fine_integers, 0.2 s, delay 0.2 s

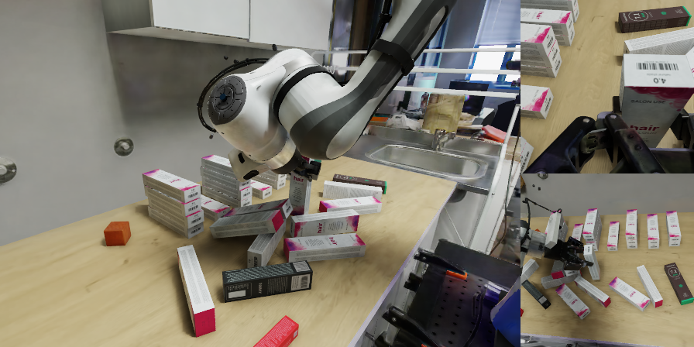R 475 30 128, 13 -81 -57, -99 -15 -2, 46. Camera 135 569 365, 62 -70 -35, -75 -66 2
47543,3044,12826,17799,-15463,9498,4604

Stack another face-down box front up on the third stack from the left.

51791,3777,21725,15656,-22603,8127,636
